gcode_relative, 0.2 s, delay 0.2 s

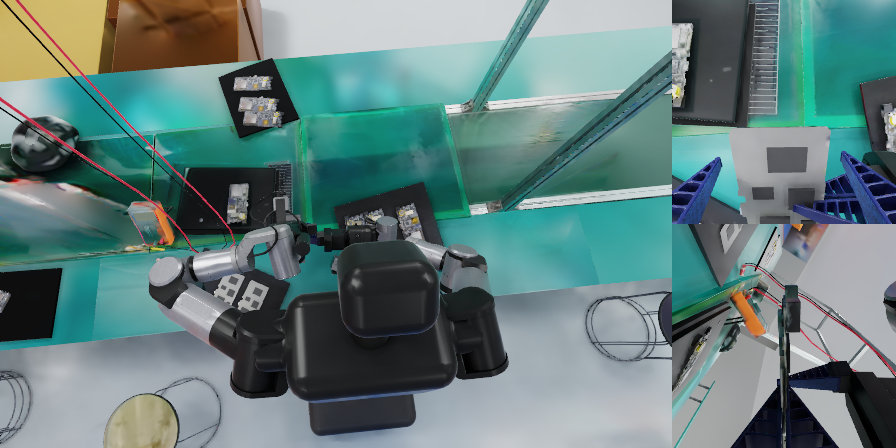R 311 159 172, 0 100 0, -53 0 85, 5. L 352 177 197, 53 1 -85, 2 -100 0, 102. Camera 0 55 1288, 30 -2 -95, -9 -100 -1

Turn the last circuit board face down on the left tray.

T1 G91 G1 X0.9 Y0.1 Z1.2 A0.5 B8.0 C-0.2 S0.0
T2 G91 G1 X-0.5 Y0.1 Z-4.8 A0.0 B0.0 C0.0 S103.1
